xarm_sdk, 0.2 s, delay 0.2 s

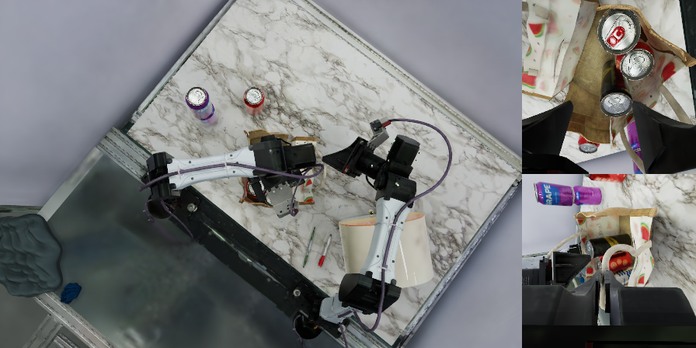R 364 -20 209, -3 86 -50, 29 -47 -83, 8. L 235 84 186, -14 -21 -97, -89 46 3, 80. Camera 155 47 1204, 6 5 -100, 62 -78 0
right.set_servo_cartesian([364.2, -20.0, 208.8, -121.1, -13.5, 10.0])
right.set_gripper_position(77)
left.set_servo_cartesian([235.3, 84.1, 185.5, 178.4, -14.3, -117.2])
left.set_gripper_position(752)

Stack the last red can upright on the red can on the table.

right.set_servo_cartesian([364.2, -20.0, 208.8, -121.1, -13.6, 9.9])
right.set_gripper_position(0)
left.set_servo_cartesian([219.9, 65.8, 182.8, 179.4, -18.5, -119.7])
